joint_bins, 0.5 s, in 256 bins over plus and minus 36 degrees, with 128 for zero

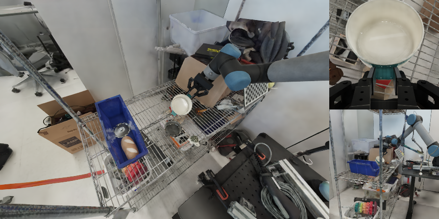R joints -205 -48 87 -137 -67 -138, 750 -100 125, 28 29 -91, 86 35 38, 23. Camera 402 322 597, 53 -36 -76, -54 -84 2

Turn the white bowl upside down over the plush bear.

127 117 149 83 125 80 1
